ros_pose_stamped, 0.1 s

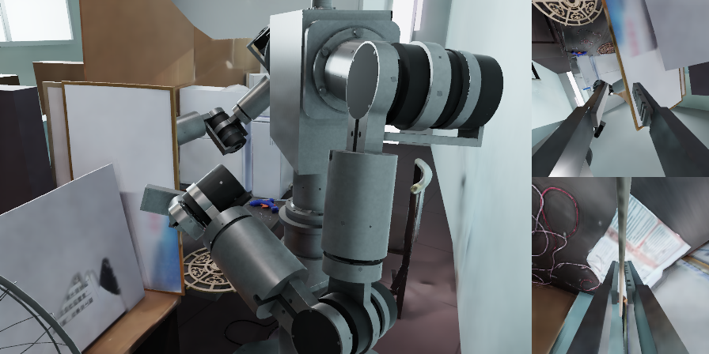R 501 -384 93, 14 3 -99, -20 98 0, 7. L 334 42 359, 8 -96 -27, 95 0 30, 26. Base. Camera 282 876 704, -15 -93 -34, -99 16 0
right_pose: {position: {x: 0.5012, y: -0.3837, z: 0.0933}, orientation: {x: -0.098, y: 0.993, z: 0.006, w: 0.070}}
right_gripper: {position: 0.0069}
left_pose: {position: {x: 0.3335, y: 0.0419, z: 0.3592}, orientation: {x: 0.623, y: 0.494, z: -0.334, w: 0.506}}
left_gripper: {position: 0.0263}
base: {forward: 0.0000, left: 0.0000, turn_left: 0.000}

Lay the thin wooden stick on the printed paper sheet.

right_pose: {position: {x: 0.5021, y: -0.3851, z: 0.0893}, orientation: {x: -0.095, y: 0.993, z: 0.006, w: 0.070}}
right_gripper: {position: 0.0000}
left_pose: {position: {x: 0.3333, y: 0.0417, z: 0.3591}, orientation: {x: 0.623, y: 0.494, z: -0.335, w: 0.506}}
left_gripper: {position: 0.0254}
base: {forward: -0.0001, left: 0.0000, turn_left: 0.000}
